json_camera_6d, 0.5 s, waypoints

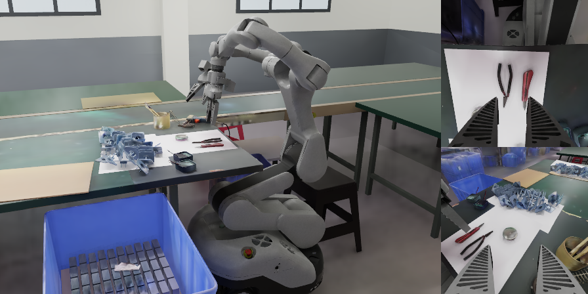R -131 -243 2159, -42 84 -34, -82 -19 53, 94. L -47 -128 1991, -14 95 28, 36 32 -88, 58. Camera 682, 0 -94 -34
{"right": {"position": [-0.131, -0.243, 2.159], "rotation": [-0.382, -0.508, -0.772, -0.823, -0.192, 0.535], "gripper": 0.094}, "left": {"position": [-0.047, -0.128, 1.991], "rotation": [0.924, 0.019, 0.383, 0.358, 0.315, -0.879], "gripper": 0.058}}

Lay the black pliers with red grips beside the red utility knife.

{"right": {"position": [-0.131, -0.243, 2.159], "rotation": [-0.384, -0.509, -0.771, -0.822, -0.193, 0.536], "gripper": 0.095}, "left": {"position": [-0.045, -0.128, 1.992], "rotation": [0.926, 0.009, 0.377, 0.354, 0.322, -0.878], "gripper": 0.060}}
